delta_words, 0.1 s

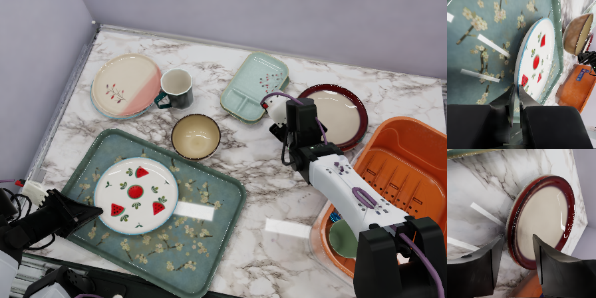R 214 708 330, 14 70 71, 68 -58 44, 51. L -315 695 112, 42 68 61, 63 -70 34, 7. Camera 751, -1 93 36, 100 1 0

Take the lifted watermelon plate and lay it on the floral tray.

R right 13 down 25 away 7 tipnear 2 tipright 1 close 15 L left 1 down 2 tipaway 1 cw 1 tipleft 1 open 25
